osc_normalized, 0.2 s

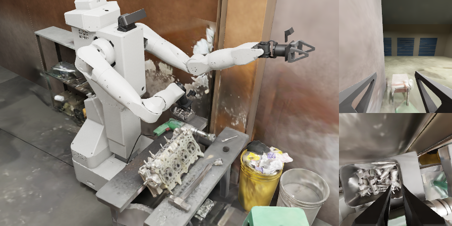R 323 294 85, 15 37 -92, 97 -23 7, 25. L 995 178 716, 98 -5 21, -5 -100 0, 89. Camera 1230 -1278 1305, -46 68 -56, 83 56 0

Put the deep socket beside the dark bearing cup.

[0.000, 0.001, 0.003, 0.000, 0.000, 0.000, 0.42, 0.000, 0.000, 0.000, 0.000, 0.000, 0.000, -0.98]
